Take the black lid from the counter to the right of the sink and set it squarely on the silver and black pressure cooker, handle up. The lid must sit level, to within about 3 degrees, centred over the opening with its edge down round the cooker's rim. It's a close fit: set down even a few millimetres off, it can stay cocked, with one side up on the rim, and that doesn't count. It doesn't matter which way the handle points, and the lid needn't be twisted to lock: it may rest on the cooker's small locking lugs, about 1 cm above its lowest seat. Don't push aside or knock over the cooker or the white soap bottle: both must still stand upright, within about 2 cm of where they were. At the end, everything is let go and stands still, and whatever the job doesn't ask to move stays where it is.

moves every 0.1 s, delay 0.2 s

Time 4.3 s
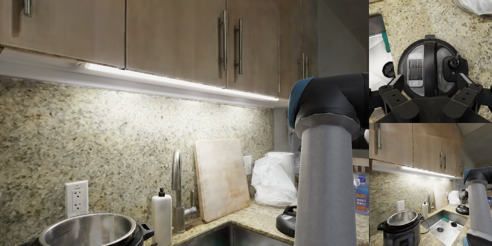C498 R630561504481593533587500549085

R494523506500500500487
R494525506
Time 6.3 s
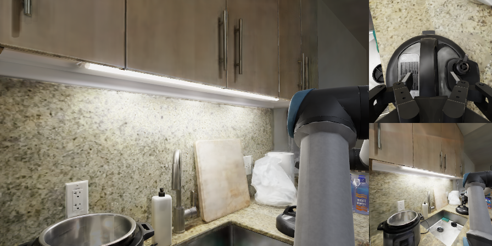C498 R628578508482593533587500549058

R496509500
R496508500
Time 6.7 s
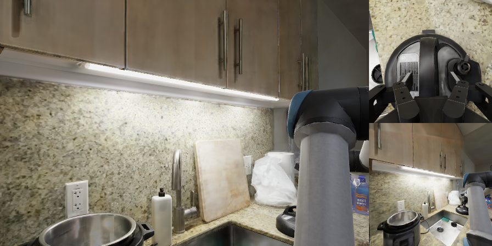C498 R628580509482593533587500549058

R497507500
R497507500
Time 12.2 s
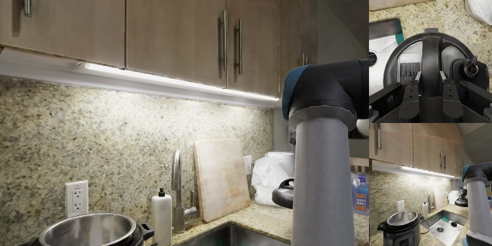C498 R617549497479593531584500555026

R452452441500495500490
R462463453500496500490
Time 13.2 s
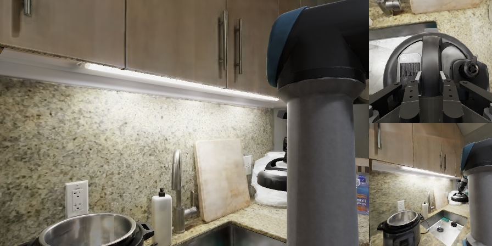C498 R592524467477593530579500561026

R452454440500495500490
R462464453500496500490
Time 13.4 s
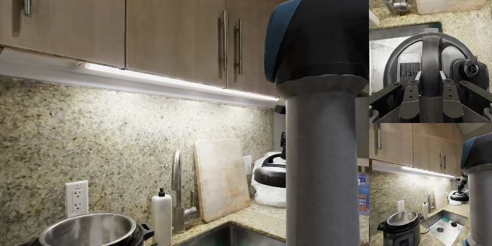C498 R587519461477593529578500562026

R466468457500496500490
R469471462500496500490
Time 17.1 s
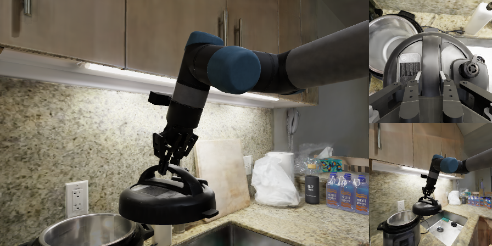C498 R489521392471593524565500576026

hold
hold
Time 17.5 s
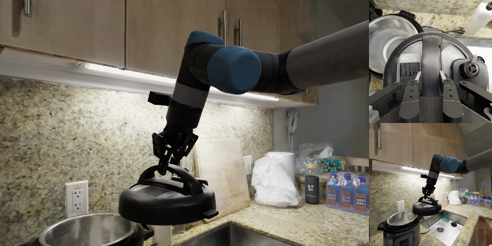C498 R489521391471593525565500576026

R492501501
R470502502499502499490
R438506500499504499490
R405510494499507499490
R380516485500508499490
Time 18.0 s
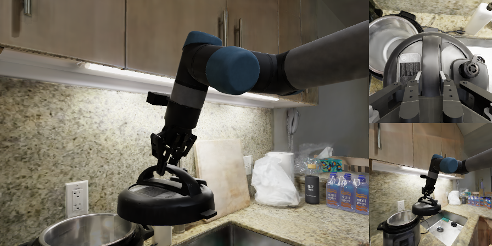C498 R486521392472593525566500575026

R399514485500507500490
R400516477501507501490
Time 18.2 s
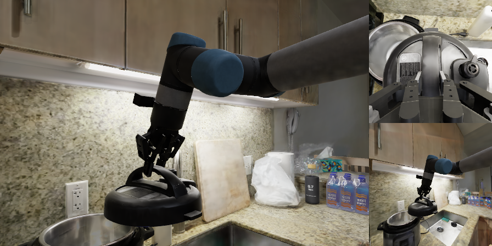C498 R474523391473593525568500573026

R419515478501505501490
R442511483501504501490
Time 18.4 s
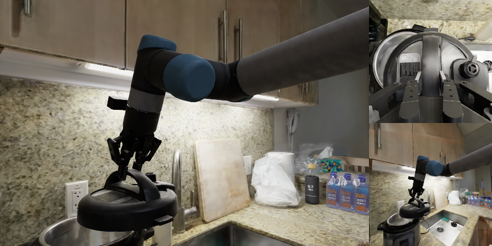C498 R461525389474593526570500571026

R462507488
R478504494
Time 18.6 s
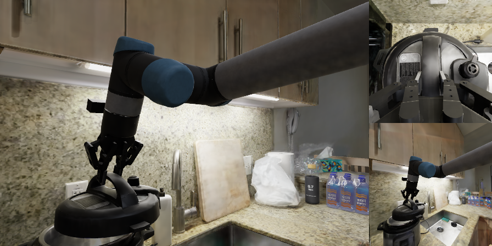C498 R452526387474593527572500569026

R488501498
R494500500
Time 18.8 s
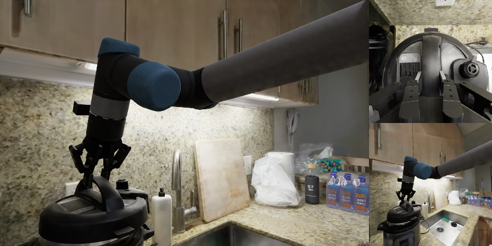C498 R448527385474593527573500569026

R496500501
R498500501
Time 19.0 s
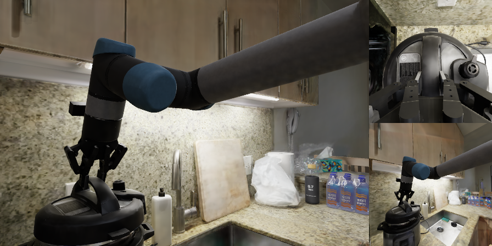C498 R447527385474593527573500569026

hold
hold
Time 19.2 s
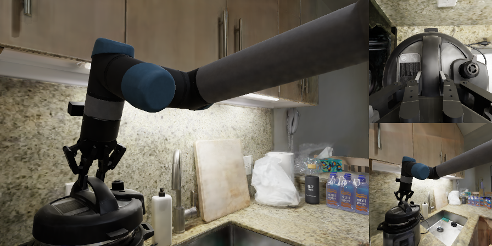C498 R446527385474593528573500568026

hold
hold
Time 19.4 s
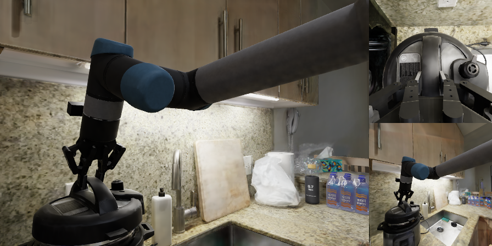C498 R446527385474593528573500568026

hold
R500504500
R500507500
R499511500
R499514499
R499514499
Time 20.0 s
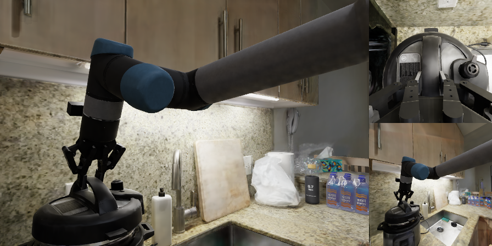C498 R446528385474592528573500568026

R500514499
R500513499
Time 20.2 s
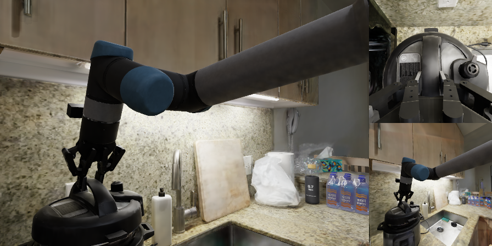C498 R446529385474592528573500569026

R500513499
R501512499
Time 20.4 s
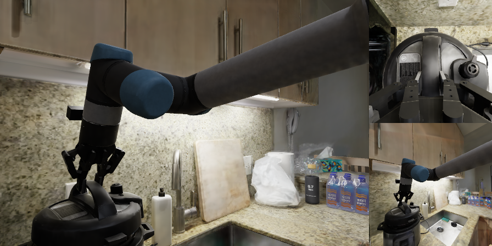C498 R446530385474592528573500569026

R501512498
R501511498
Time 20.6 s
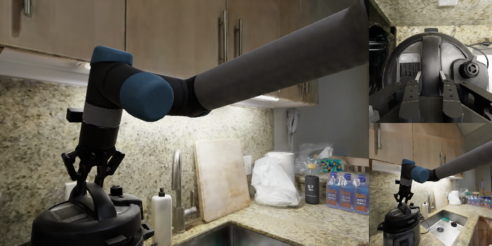C498 R446531385474592528573500569026

R501511498
R501510498
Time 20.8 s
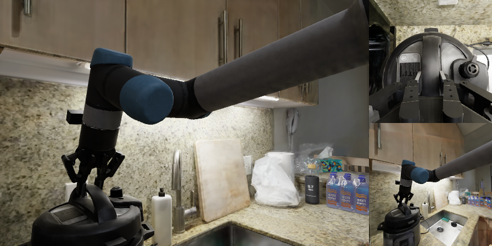C498 R446532385474592528573500569026

R501509499
R501509499
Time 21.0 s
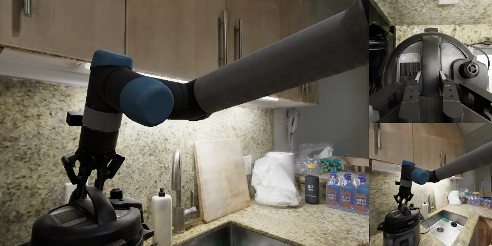C498 R446533385474592528573500569026

R501508499
R501508498498500499490
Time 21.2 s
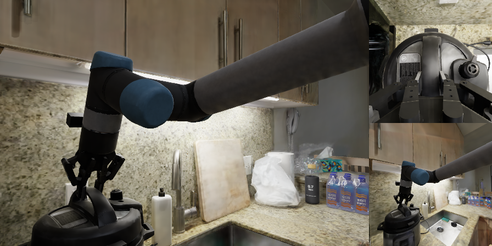C498 R446534385474592528573500569026

R501508498
R501508498
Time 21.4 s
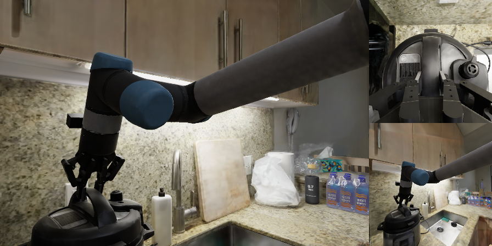C498 R446534385474592528573500569026

R501508499
R501508499500500499490
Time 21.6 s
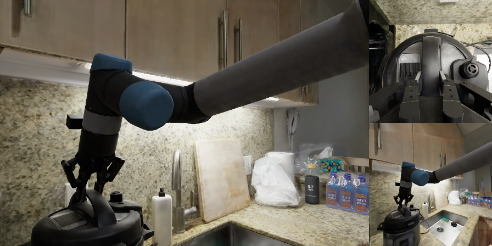C498 R445535385474593527573500569026

R501508499502500499490
R502508499
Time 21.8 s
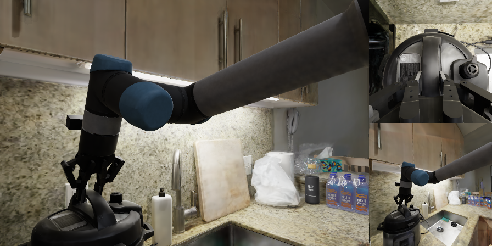C498 R445535385474593527573500569026

R501508499
R501508499
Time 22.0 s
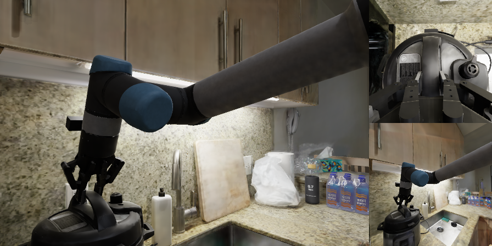C498 R445536385474592528573499569026

R501507499
R501506499
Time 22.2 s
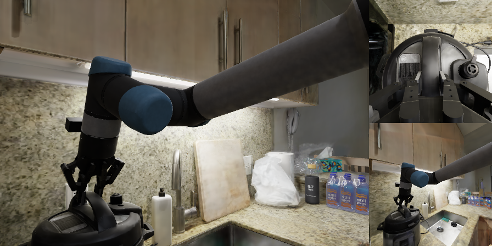C498 R445536385474592529573499569026

R501505499
R501504499
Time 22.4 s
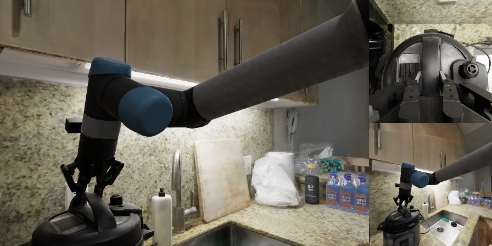C498 R445537385474592529573498569026

R502504499
R502504499
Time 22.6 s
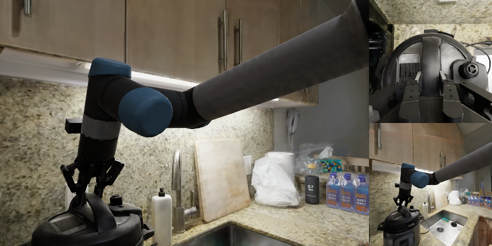C498 R445537385474592529573498569026

R502504499
R500500500
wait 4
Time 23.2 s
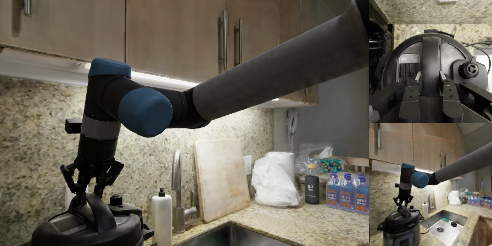C498 R445537385474592529573498569026

hold
hold
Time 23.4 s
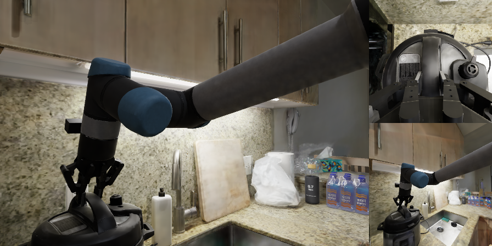C498 R445537385475592529573498569026

hold
R500501500500500501529
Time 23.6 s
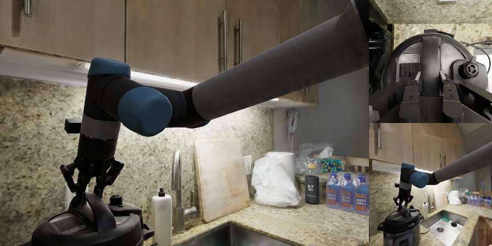C498 R445537385475592529573498569026

R500500500501500501529
R500500500501500501529
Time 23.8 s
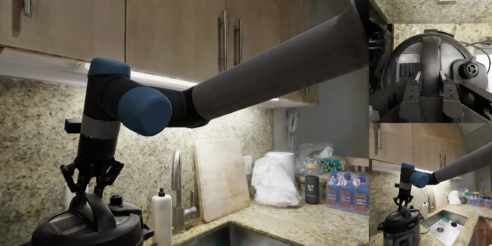C498 R445537385475592529573498569026

R500500500500500501529
R501501499500500500522
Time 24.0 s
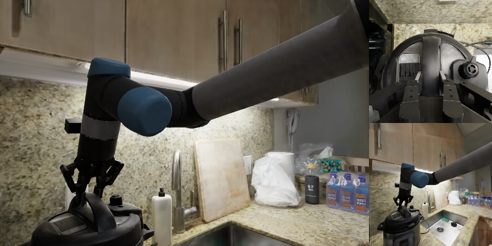C498 R445536385475592529573498569033

R501501499500500500506
hold
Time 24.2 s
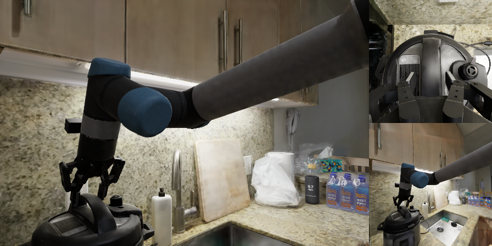C498 R445536386474592529573498569055

hold
hold
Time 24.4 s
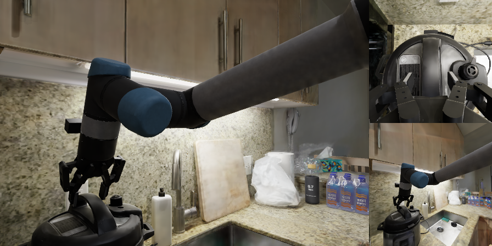C498 R445537385474592529573498569055

hold
hold
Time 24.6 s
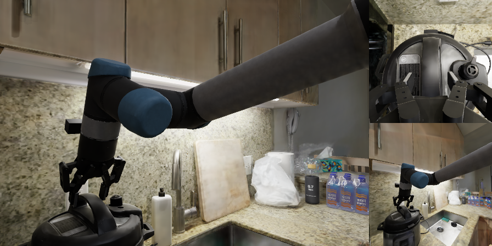C498 R445537385474592529573498569054

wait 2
R501494499
R503488497
R508478492
R513469486
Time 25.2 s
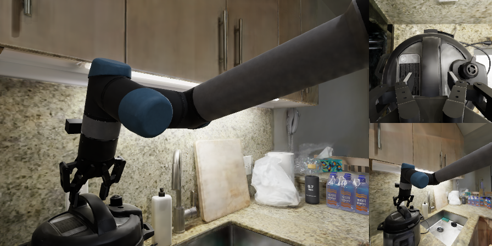C498 R446536385474592529573498569054

R522461477500500500531
R529455469500500500531
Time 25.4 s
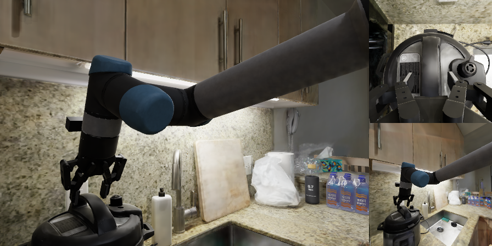C498 R447534384475592529573498569054

R534455464500500500531
R536457462500500500530
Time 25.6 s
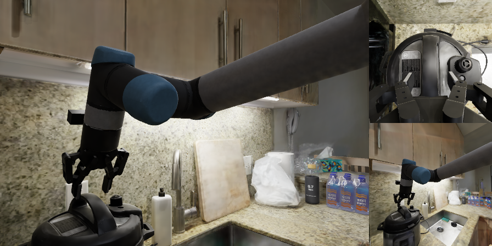C498 R449529381475592529573498568055

R528469471500500500517
R519480480
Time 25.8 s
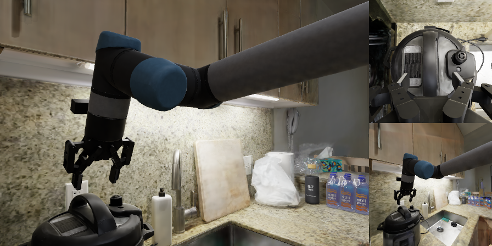C498 R454524377475592529573498568084

R511490488
R505495494
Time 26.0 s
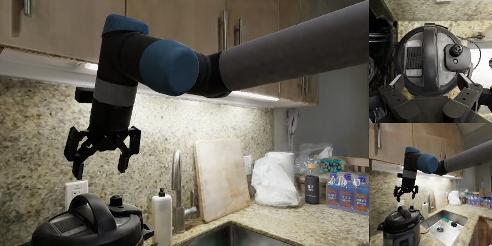C498 R457519373474592530573498568085

R502498497
R501500498
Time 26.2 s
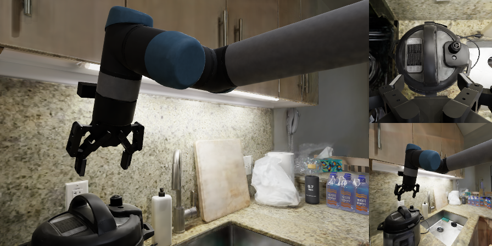C498 R458519372474592530573498568085

hold
hold
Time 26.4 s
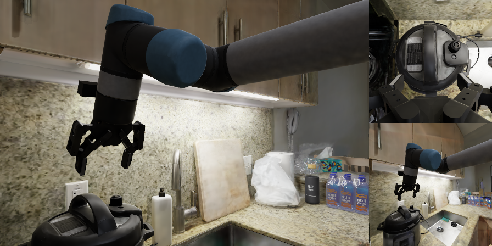C498 R458519372475592530573498568085

hold
hold
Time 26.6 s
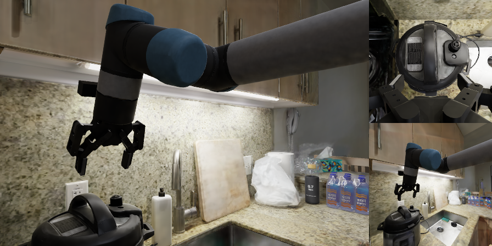C498 R458519372475592529573498568085

hold
hold
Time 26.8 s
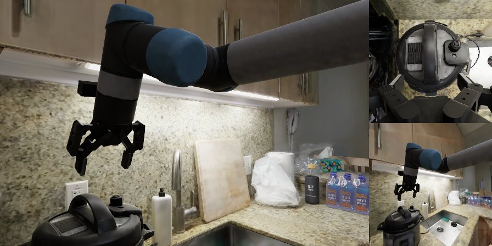C498 R458519372475592529573498568085

hold
hold
